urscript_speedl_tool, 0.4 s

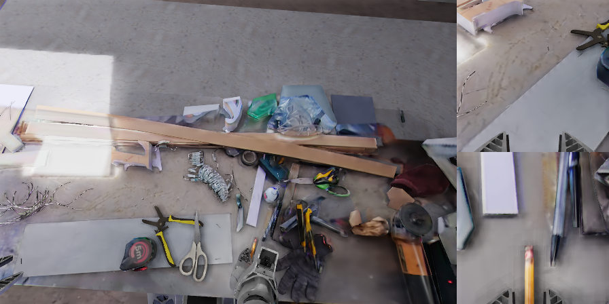R 94 685 -40, 11 94 32, 94 0 -33, 21. L -462 552 -61, 46 74 48, 72 0 -69, 38. Camera 706, 3 92 38, 100 -4 0

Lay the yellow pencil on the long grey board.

speedl(in_tool([-0.003, -0.001, 0.004, 0.00, 0.00, 0.00]), a=5) # right
rq_move(210) # right
speedl(in_tool([0.000, 0.000, 0.000, 0.00, 0.00, 0.00]), a=5) # left
rq_move(175) # left
